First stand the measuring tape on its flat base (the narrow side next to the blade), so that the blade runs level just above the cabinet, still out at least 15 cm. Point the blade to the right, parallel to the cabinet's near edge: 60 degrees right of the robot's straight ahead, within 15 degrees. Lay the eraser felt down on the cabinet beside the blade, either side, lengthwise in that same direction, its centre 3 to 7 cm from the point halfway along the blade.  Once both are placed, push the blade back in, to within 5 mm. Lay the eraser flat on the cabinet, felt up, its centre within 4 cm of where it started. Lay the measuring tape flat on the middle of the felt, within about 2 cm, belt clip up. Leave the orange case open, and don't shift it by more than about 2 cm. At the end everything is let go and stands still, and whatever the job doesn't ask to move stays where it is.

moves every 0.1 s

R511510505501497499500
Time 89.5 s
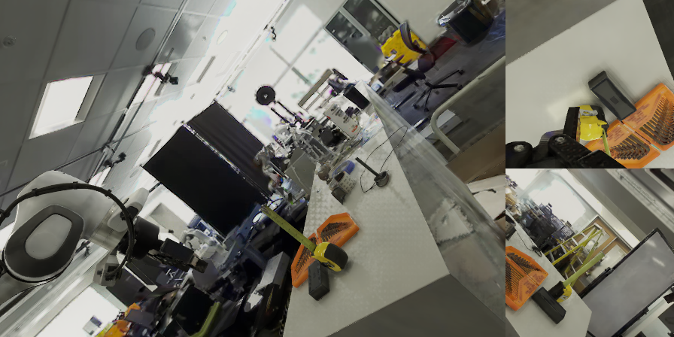C504 R428533400507596526438484577088e343476293

R521519509501495499500
R529526513502493498500
R536531515503487497500
R538533517504482496500
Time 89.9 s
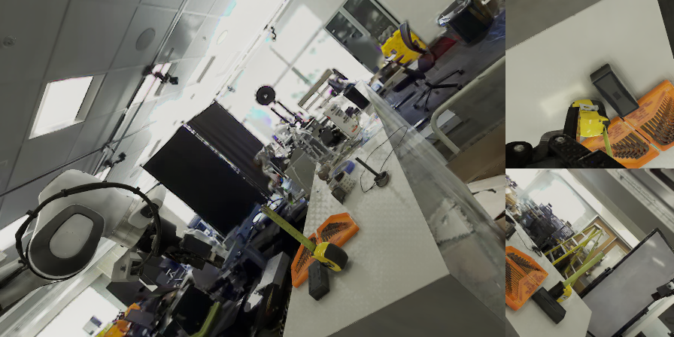C504 R435540403507596528432484572088e348474296

R530525514504484497500
R528523514505481496500
R528522516506479495500
R530523517507476495500
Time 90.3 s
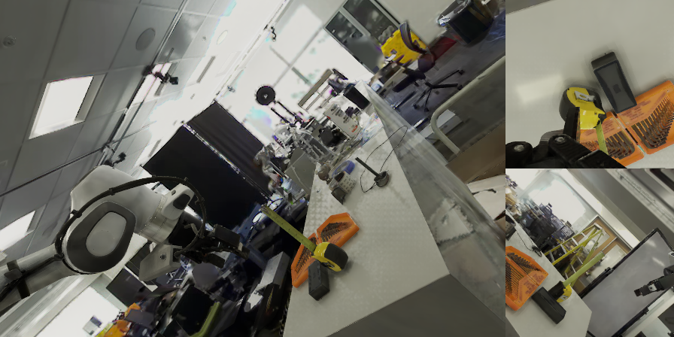C504 R444547406506594533420485557088e356471300

R532526517507474495500
R533527517507474494500
R534526518507474494500
R535524520507474494500
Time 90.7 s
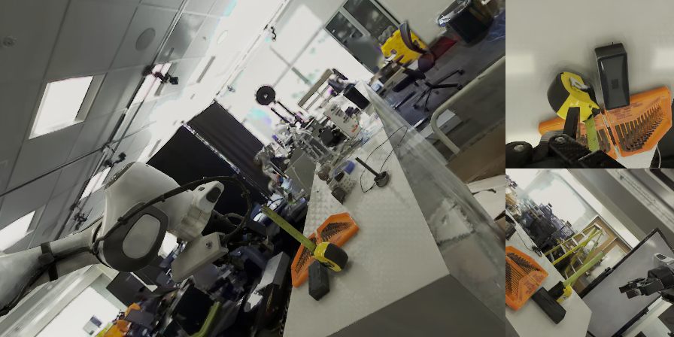C504 R452556409501592539407486534088e366468305

R536522521507473494500
R538521521507473493500
R539522522507474493500
R540522522507474492500
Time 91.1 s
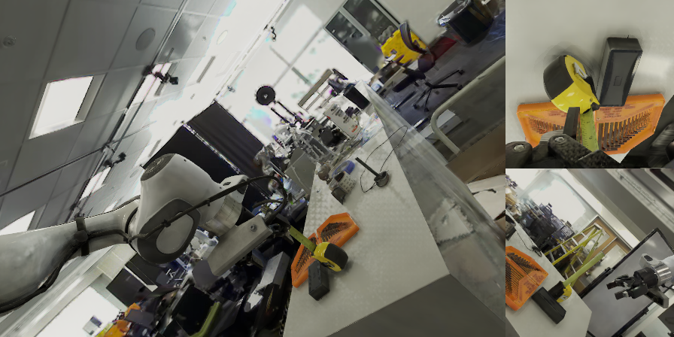C504 R460564413494589544401489508088e376467313

R540523522507474492500
R540523522507474492500
R540524521507474493500
R537523521506474494500
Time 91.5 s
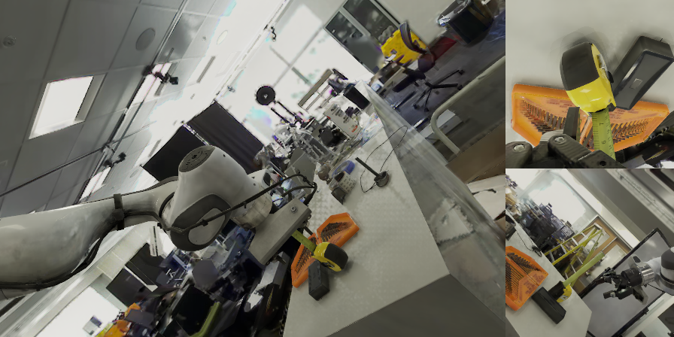C504 R468571416490587548401496486088e384468323

R534521520505475495500
R529516518504479495500
R523514516504484496500
R518511514504487498500
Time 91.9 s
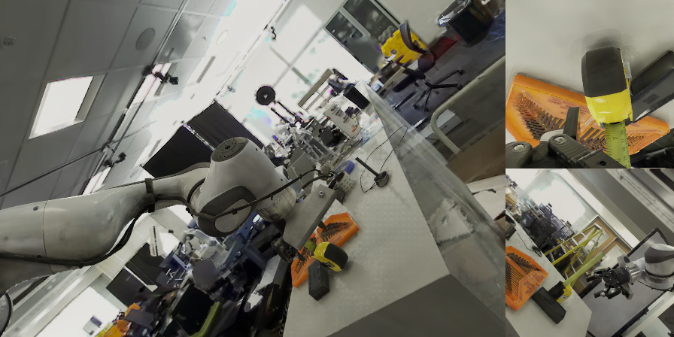C504 R476579421484586548406503465088e393471336

R514508511504490499500
R513505509503491499500
R512504508503493499500
R510503509503493500500
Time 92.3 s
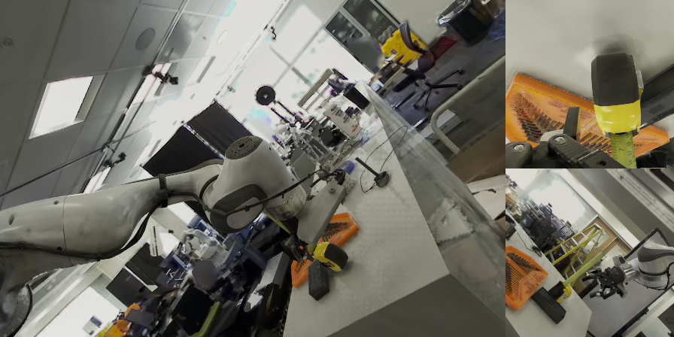C504 R478582422483586548409505459088e395473340

R509503509503494500500
R509503508503494500500
R508501507503495500500
R506499506503496500500
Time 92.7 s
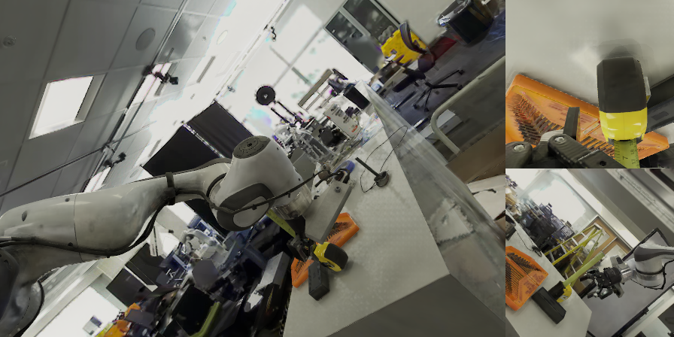C504 R479584423481586548411506455088e397475343

R505496506503497501500
R504495505503497501500
R504494505503498501500
R504494504503498501500
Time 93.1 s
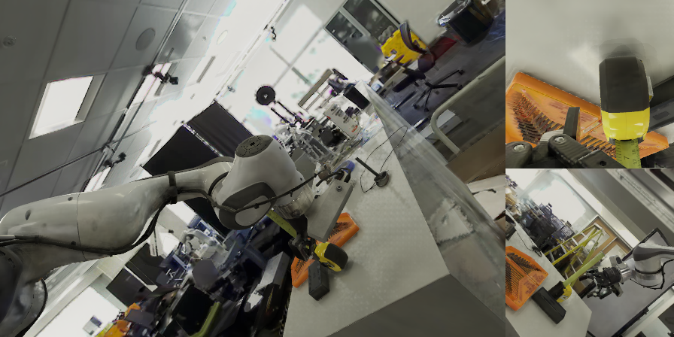C504 R480584424480585549412506454088e398475343

R504495503
R502497502
R501499502
hold
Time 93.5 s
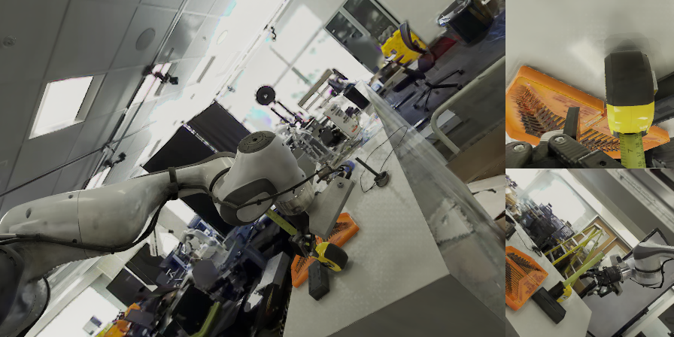C504 R481583425479584550412507453088e399475344

hold
hold
hold
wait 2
R494510508500498500500
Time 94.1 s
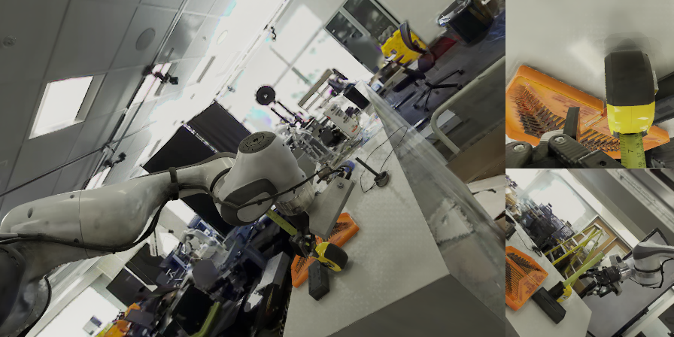C504 R481583425479584550412506452088e399476344

R488520516500495500500
R489520515499495500500
R490525517499496499500
R494525517
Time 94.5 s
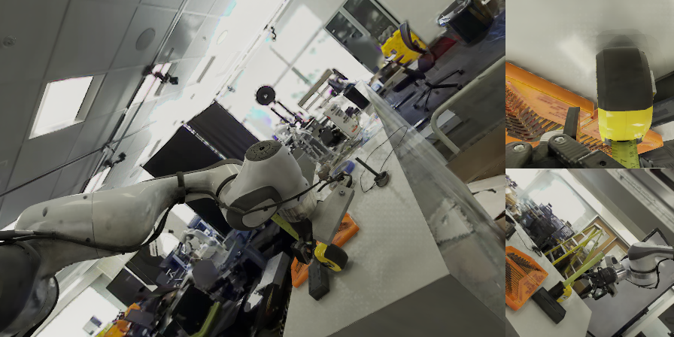C504 R476589429475584549415505448088e400477347

R496524517
R499518513
R501516512499500497500
R502514511499501497500
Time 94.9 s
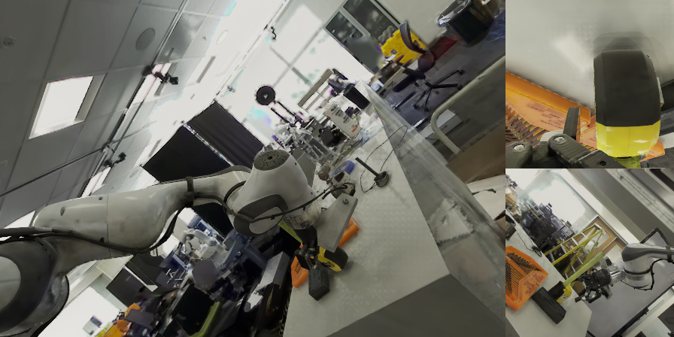C504 R474594433474583548415504447088e402479350

R502513510499501497500
R502513510499501496500
R502512509499501496500
R502511508500501496500
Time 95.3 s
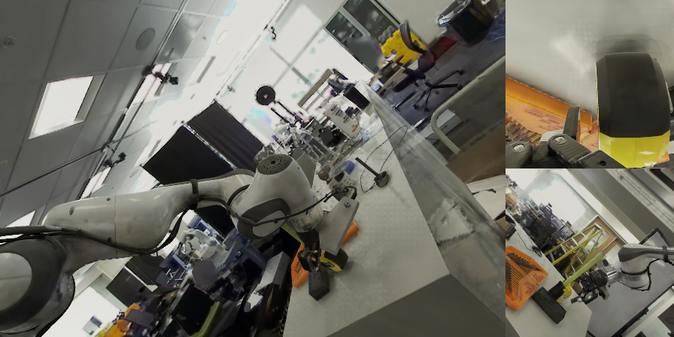C504 R473597435474584548415504447088e403480352

R502511508500501497500
R502511507500501497500
R503509506499501497500
R504506504499501496500
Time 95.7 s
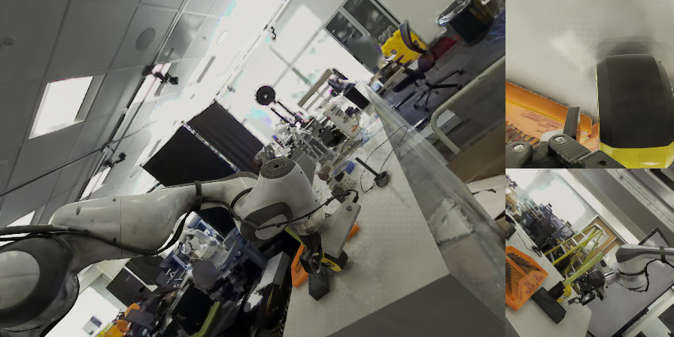C504 R473599436473583549415504447088e403481354

R504504503499501496500
R504502503499501496500
R504502502499501496500
R504502502499501496500
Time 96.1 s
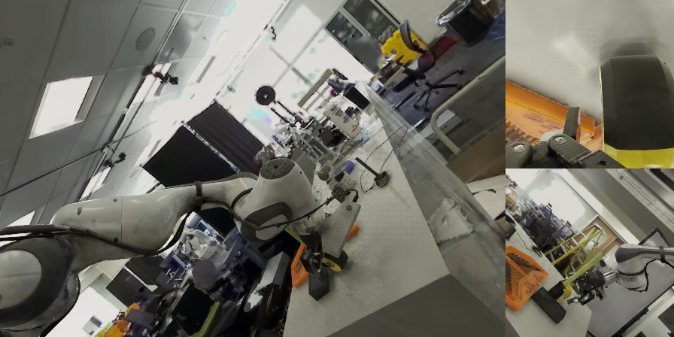C504 R473599437475584549415505447088e403482354

R502502501499501497500
R501502500
R500502498
R500502497
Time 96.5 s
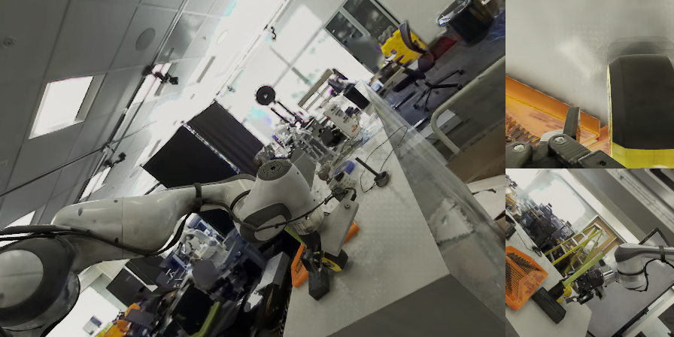C504 R474600438477584548415507447088e403482354

R499501497
R499501497
R499500497
R499500498
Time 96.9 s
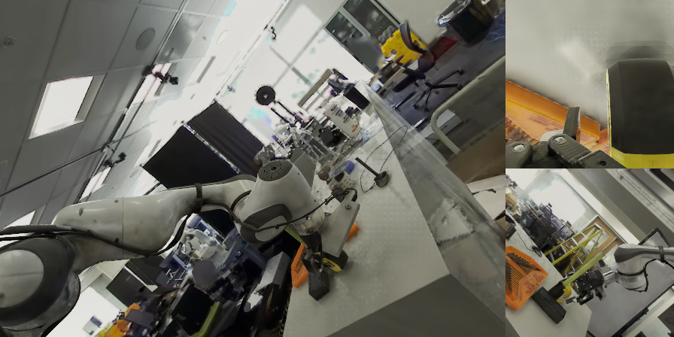C504 R474600437477585548415507448088e403482355

R498499499
R498499499
R498498500
R499498500
R499498500
R499498500500500500460
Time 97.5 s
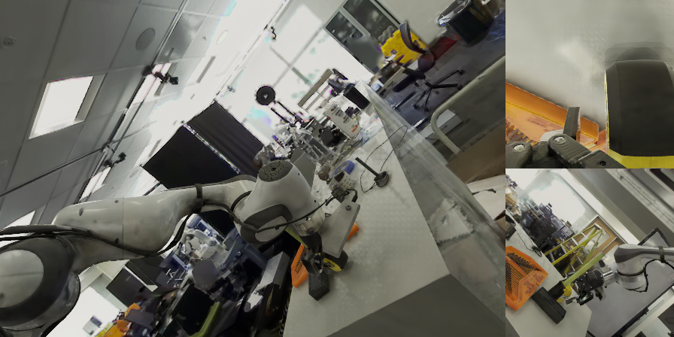C504 R474600437477585548415507447087e403482355

R499498499500500500460
R500498499500500500460
R500498499500500500460
R499498499500500500460
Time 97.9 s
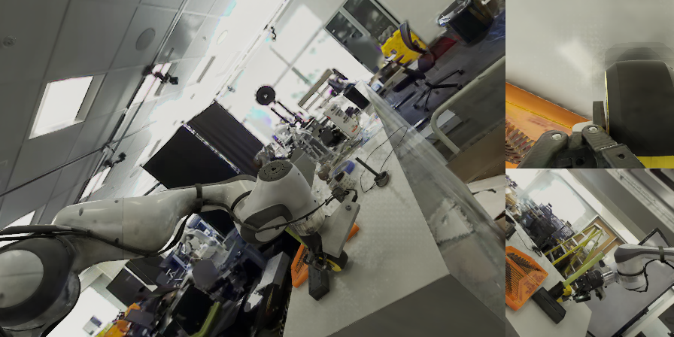C504 R474600437477585548415507448056e403482355

R499498500500500500460
R499499500500500500460
R499499500500500500460
R499499500500500500460
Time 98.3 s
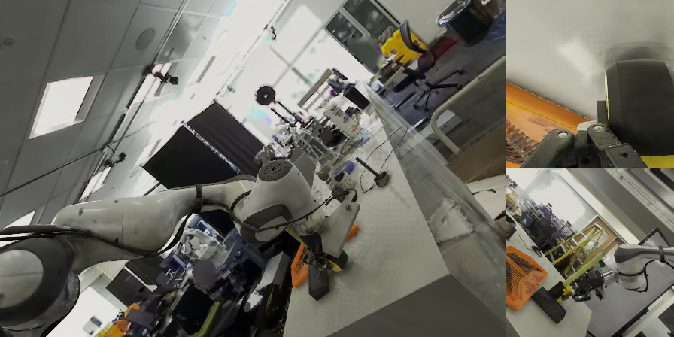C504 R474600437477585548415507448050e403481354

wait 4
R500484500
R500470500
R498452499497505504490
R495438498495509507490
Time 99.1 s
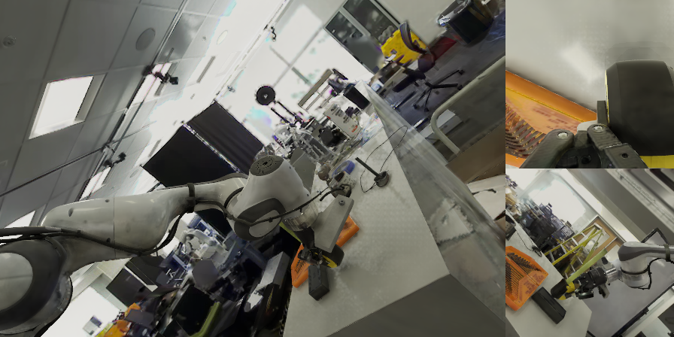C504 R474596437478586547414506449050e401480353

R491443495492513512490
R489454494490515514490
R489470493489516515490
R491482494487517516490
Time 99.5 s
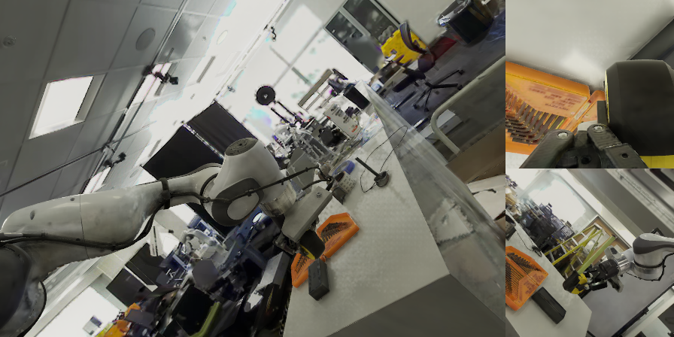C504 R470582434475587542407490465050e397475346

R492490495486517516490
R493493495486517516490
R494493496486518516490
R495494496486518516490
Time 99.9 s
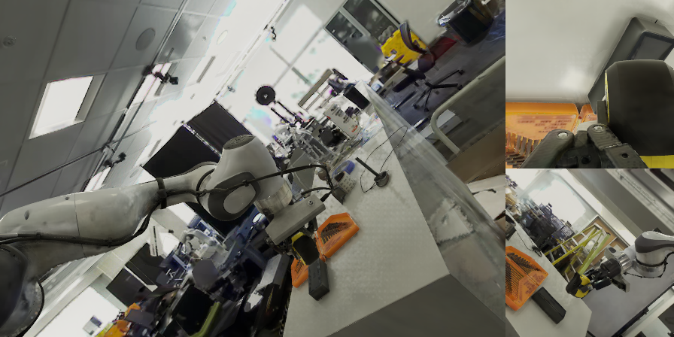C504 R467581432470588536405475483050e396475345

R496495496485518516490
R497496497485517516490
R498498497485517516490
R498500498485517516490
